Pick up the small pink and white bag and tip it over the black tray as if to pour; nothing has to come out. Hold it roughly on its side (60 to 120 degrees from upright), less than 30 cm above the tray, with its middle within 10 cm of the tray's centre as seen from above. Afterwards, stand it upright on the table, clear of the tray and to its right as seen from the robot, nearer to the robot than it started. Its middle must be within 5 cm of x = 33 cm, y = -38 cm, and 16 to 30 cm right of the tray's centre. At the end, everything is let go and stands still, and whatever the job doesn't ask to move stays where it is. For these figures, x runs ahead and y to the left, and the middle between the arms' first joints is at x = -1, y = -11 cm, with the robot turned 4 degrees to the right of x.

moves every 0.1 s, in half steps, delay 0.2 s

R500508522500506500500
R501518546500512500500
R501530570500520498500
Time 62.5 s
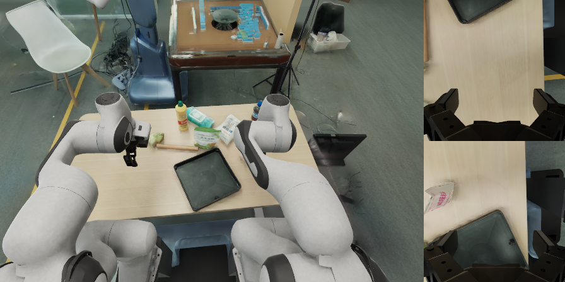C556 R552707367499600496502496400085e553619251 L428705365500600500499500400085e428620247

R501544589498526500500
R502552599496528500500
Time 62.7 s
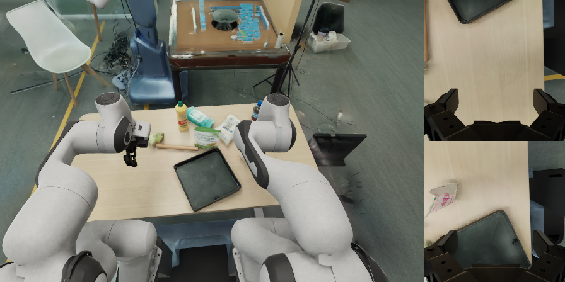C556 R552707370499600499499499400085e553618253 L428705365500600500499500400085e428620247

R502562603496530500500
R502566603496530500500
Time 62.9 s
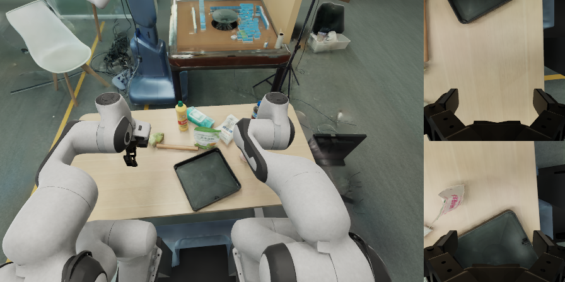C556 R552710376499600500492500400085e553616259 L428705365500600500499500400085e428620247

R500568599496530500500
R499570590496532500500
